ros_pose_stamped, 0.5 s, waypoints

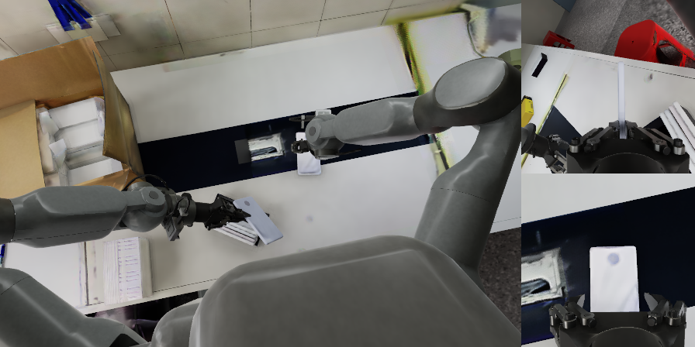R 462 -239 38, 22 -3 -98, -19 -98 -1, 89. L 261 4 181, -13 -78 -61, -43 60 -67, 10. Camera 113 -4 1081, 28 -5 -96, -19 -98 0
right_pose: {position: {x: 0.4617, y: -0.2385, z: 0.0382}, orientation: {x: 0.990, y: -0.093, z: 0.110, w: 0.006}}
right_gripper: {position: 0.0887}
left_pose: {position: {x: 0.2612, y: 0.0037, z: 0.1811}, orientation: {x: 0.171, y: -0.882, z: 0.412, w: 0.152}}
left_gripper: {position: 0.0099}

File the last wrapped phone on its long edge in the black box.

right_pose: {position: {x: 0.4618, y: -0.2397, z: 0.0374}, orientation: {x: 0.990, y: -0.093, z: 0.110, w: 0.008}}
right_gripper: {position: 0.0892}
left_pose: {position: {x: 0.2883, y: 0.0072, z: 0.1618}, orientation: {x: 0.236, y: -0.891, z: 0.367, w: 0.121}}
left_gripper: {position: 0.0000}
